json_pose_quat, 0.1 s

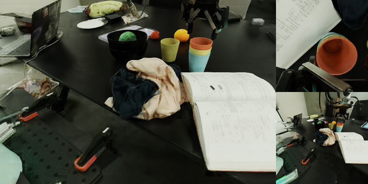R 690 -68 138, 0 0 -100, 9 100 0, 84. Camera 54 -321 375, 61 53 -59, 64 -77 -3
{"arm": {"position": [0.690, -0.068, 0.138], "rotation": [0.002, 0.044, 0.999, 0.000], "gripper": 0.084}}

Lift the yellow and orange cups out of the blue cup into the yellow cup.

{"arm": {"position": [0.689, -0.068, 0.124], "rotation": [0.000, 0.045, 0.999, 0.000]}}
